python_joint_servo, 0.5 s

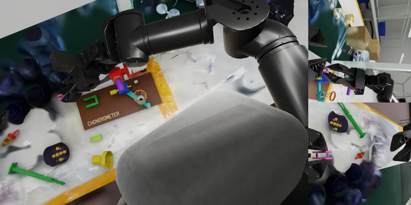R joints -86 -6 105 -79 -73 17 21, 398 272 197, -8 79 -60, 100 7 -4, 16. L joints 73 82 37 -82 81 -37 -66, 387 423 283, 52 -84 -18, -85 -53 0, 22. Camera 145 34 873, 19 -7 -98, -34 -94 0
right.servo_j([-1.493, -0.101, 1.835, -1.373, -1.281, 0.301, 0.360])
right.gripper.move(0.016)
left.servo_j([1.273, 1.432, 0.638, -1.433, 1.417, -0.642, -1.146])
left.gripper.move(0.022)

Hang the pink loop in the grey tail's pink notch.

right.servo_j([-1.461, -0.135, 1.790, -1.399, -1.229, 0.334, 0.368])
right.gripper.move(0.000)
left.gripper.move(0.024)
